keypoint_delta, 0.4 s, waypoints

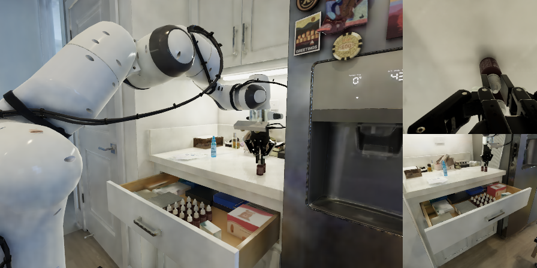R 246 216 866, 7 100 7, -72 0 69, 19. Camera 278, 0 12 99, 100 0 0

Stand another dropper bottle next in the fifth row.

R498490500487500513513500487
